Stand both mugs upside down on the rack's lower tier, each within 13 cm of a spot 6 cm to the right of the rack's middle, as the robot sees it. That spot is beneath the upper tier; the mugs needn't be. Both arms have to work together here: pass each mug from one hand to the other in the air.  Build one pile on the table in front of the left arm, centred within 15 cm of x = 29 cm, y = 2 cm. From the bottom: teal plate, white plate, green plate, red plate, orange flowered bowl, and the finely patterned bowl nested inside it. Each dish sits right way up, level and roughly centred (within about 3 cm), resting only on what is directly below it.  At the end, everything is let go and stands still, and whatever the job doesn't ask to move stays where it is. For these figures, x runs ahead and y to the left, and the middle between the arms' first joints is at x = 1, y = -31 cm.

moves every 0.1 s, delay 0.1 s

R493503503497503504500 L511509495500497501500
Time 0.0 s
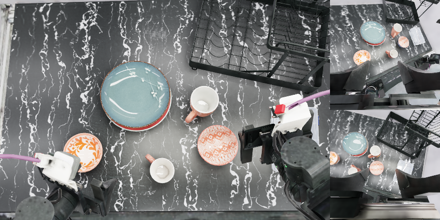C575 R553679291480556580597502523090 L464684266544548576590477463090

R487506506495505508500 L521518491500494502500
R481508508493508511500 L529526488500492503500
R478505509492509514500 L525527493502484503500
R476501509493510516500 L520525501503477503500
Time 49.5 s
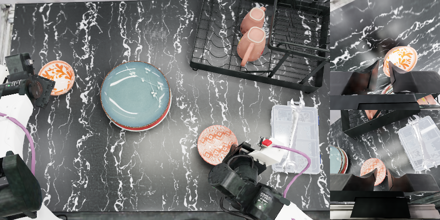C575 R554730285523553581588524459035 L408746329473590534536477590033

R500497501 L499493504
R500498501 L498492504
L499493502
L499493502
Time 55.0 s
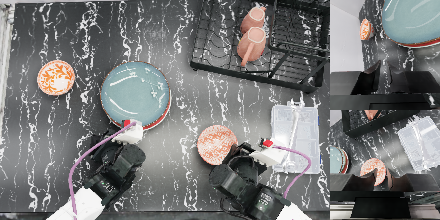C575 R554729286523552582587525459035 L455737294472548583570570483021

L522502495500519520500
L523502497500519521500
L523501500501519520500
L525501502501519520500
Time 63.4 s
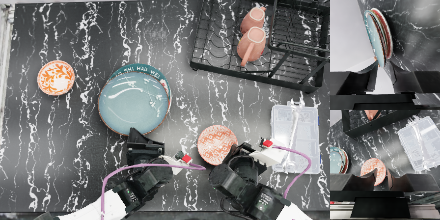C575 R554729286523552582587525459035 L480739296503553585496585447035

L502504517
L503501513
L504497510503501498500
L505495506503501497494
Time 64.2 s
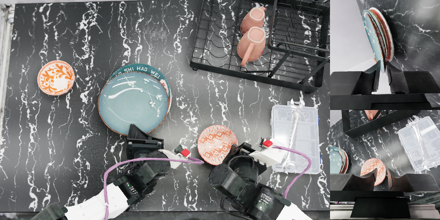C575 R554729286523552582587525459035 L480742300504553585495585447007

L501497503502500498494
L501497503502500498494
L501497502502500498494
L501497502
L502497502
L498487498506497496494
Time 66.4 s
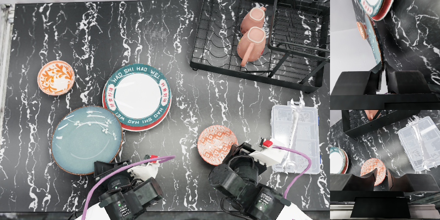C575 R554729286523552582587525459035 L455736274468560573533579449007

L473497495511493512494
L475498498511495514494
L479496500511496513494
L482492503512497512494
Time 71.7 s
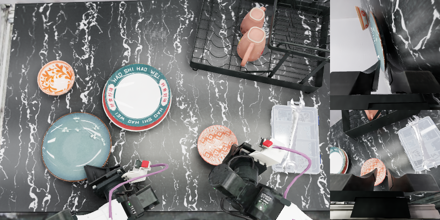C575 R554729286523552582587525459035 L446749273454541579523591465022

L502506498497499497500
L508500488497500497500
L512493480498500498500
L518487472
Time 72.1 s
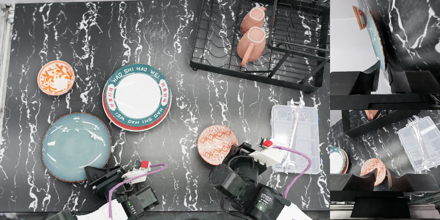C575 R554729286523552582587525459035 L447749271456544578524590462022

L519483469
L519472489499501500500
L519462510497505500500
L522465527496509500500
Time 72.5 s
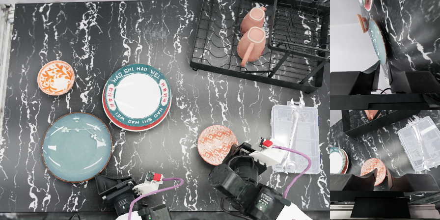C575 R554729286523552582587525459035 L456744267461545580523589461022

L528472535495513500500
L535482538495516502500
L540489540495518503500
L544491542495519500500
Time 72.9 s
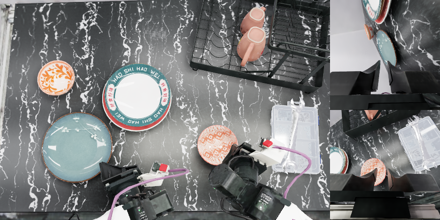C575 R554729286523552582587525459035 L461737276468548582516588455022

L548491544496520497500
L541491534497516496500
L543496534498516495500
L543502535497517495500
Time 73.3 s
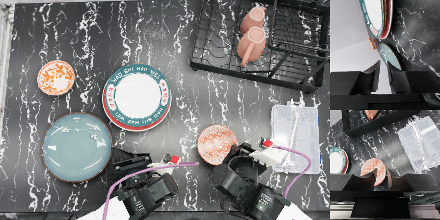C575 R554729286523552582587525459035 L469736285478551583508586449022

L544508539497517495500
L541510539497515495500
L539507537499514493500
L536505532500512492500
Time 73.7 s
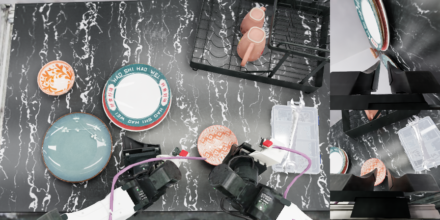C575 R554729286523552582587525459035 L476741294486556582499583444022

L528500524501509492500
L524496522502507492500
L520494522502505492500
L517494522502503492500
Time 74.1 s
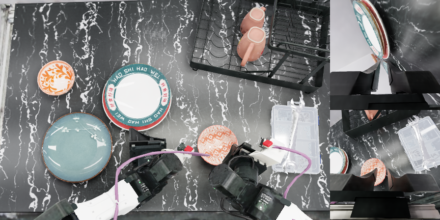C575 R554729286523552582587525459035 L479743298492557582497582443022

L515494519502502493500
L515494516502502493500
L515494516502503493500
L514495517502502493500
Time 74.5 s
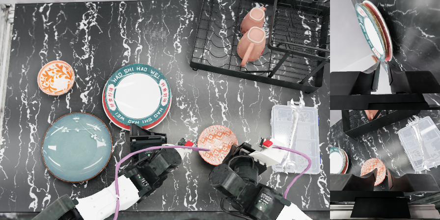C575 R554729286523552582587525459035 L479743301492557582497582443022

L513495518502502493500
L514495517503502493500
L514494514503502493500
L515494512503502493500
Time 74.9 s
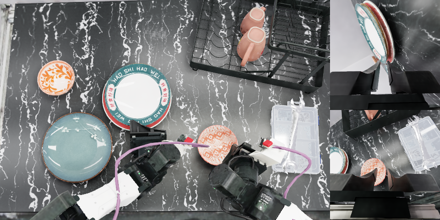C575 R554729286523552582587525459035 L479744304492557582497582443022

L515493510502502493500
L514493510502502493500
L514494509502502493500
L513494509502502493500
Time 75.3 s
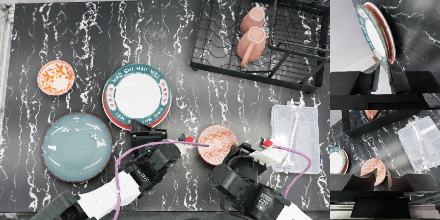C575 R554729286523552582587525459035 L480743304493557582497582443022

L512494508502501494500
L509494507502501495500
L505495505502500496500
L502498502
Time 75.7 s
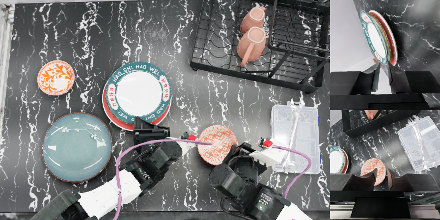C575 R554729286523552582587525459035 L483742306497556583500583444022

hold
hold
hold
L498504500
L496508501
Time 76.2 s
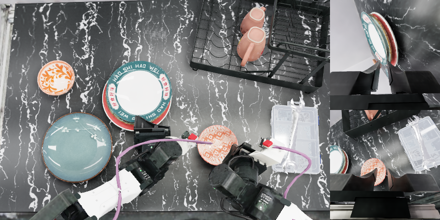C575 R554729286523552582587525459035 L483742306497556583501583444022

L496508500
L495508499
L494508503
L494509507
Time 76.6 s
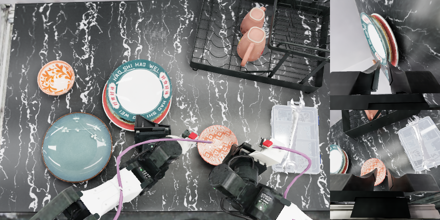C575 R554729286523552582587525459035 L484743307498555583503583445022

L494510512
L495509514
L498508515
L501506515499502502500
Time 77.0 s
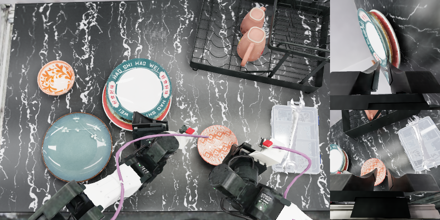C575 R554729286523552582587525459035 L481746311496555583503583445022

L502504511
L502502506
L502500503
L502500501
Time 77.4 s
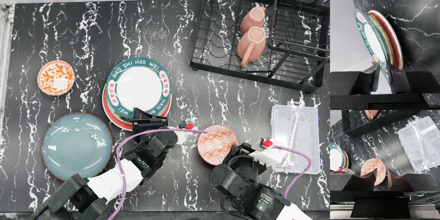C575 R554729286523552582587525459035 L481747314496555583502583445022

L502500501500502501478
L502500501500502501478
L501499501500501501486
hold
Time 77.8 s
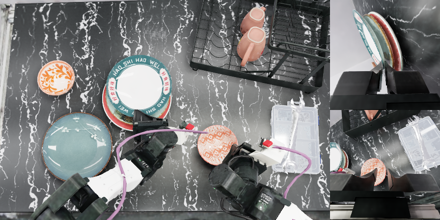C575 R554729286523552582587525459035 L482747314496555583502583445005

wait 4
L498486497
L496472494500498500496
L487465483500495500496
L479461473501492499496
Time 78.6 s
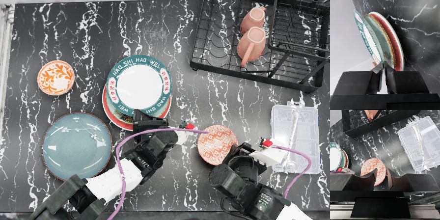C575 R554729286523552582587525459035 L481743313496556582500583444005

L472464467501488499496
L468474460502485500496
L462486454502483502496
L456494451502481503496
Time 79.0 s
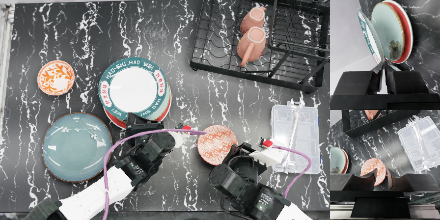C575 R554729286523552582587525459035 L477734306493557582507582443005

L462497462502484503496
L462495464504483503496
L462493463505482502496
L457493456506481503496
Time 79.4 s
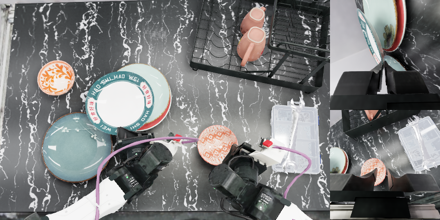C575 R554729286523552582587525459035 L470735296485560579512580442005

L462493464506484503496
L459495464506483504496
L457498463506482505496
L456500459506482506496
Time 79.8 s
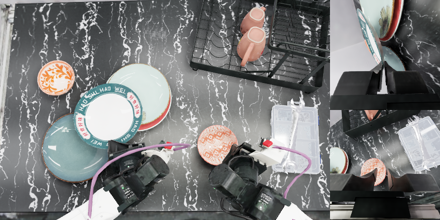C575 R554729286523552582587525459035 L463735287478561576520579443005

L460498465506485507496
L462499471507486508496
L465500476508488508496
L466501478508489508496
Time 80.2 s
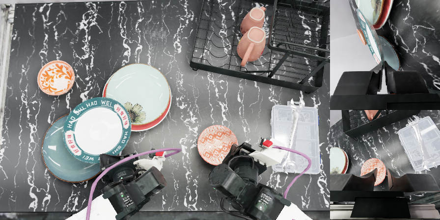C575 R554729286523552582587525459035 L458738279470562572527578444005

L469500480508491509496
L471498484508492509496
L473496487509493509496
L474495488508494510496
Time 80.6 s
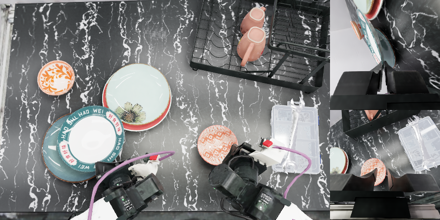C575 R554729286523552582587525459035 L455741274467563570532577445005

L474495489508495511496
L474495490508496512496
L473495490508496512496
L475494492507497513496
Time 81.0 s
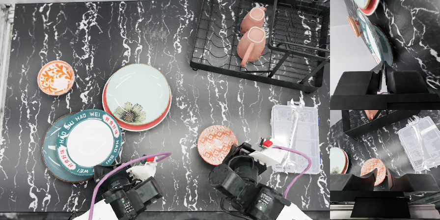C575 R554729286523552582587525459035 L453743272466563570535577447005

L477491494507497513496
L479490496507498513496
L479489496507499513496
L480488497508500512496
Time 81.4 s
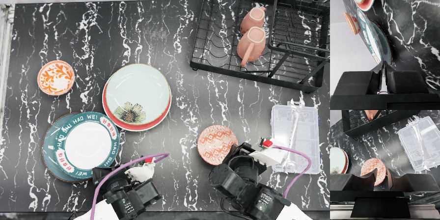C575 R554729286523552582587525459035 L452744271464563569536577447005

L480487498508500512496
L481488498507500512496
L484487501507499510496
L490488503507499507496
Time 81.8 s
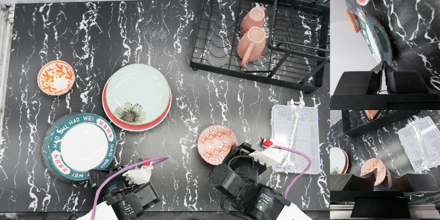C575 R554729286523552582587525459035 L449743270460559570530580449005

L494490503506500504496
L497493503504500503496
L499496502
L500498501
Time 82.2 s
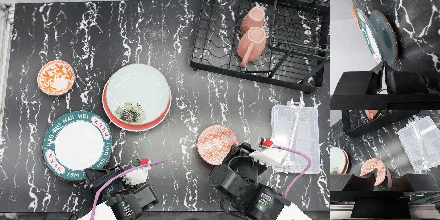C575 R554729286523552582587525459035 L447741271458554573527584453005

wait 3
L502501500
L502501500
L502501500
L502501500
hold
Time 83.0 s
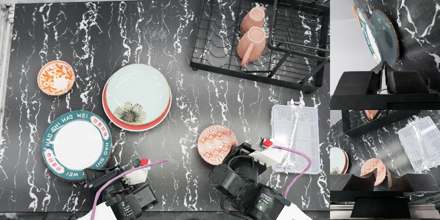C575 R554729286523552582587525459035 L447740271457554573526584453005

hold
hold
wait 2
L497514498501501501496
L491528496503501502496
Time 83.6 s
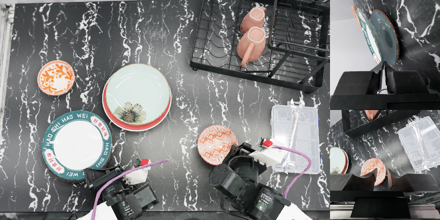C575 R554729286523552582587525459035 L447740271457554573526584453005

L491527496503501502496
L491524497503500502496
L498515502504500498496
L501509503505500497496
